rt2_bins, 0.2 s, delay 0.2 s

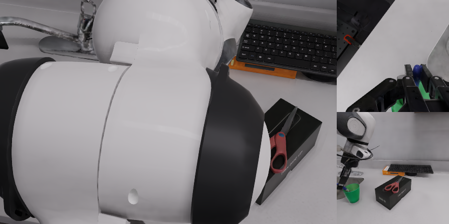R 384 81 104, -27 42 -87, 85 53 0, 14. Camera -196 -78 885, 65 11 -75, 17 -99 0

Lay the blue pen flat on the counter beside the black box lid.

0 128 128 128 128 129 128 255
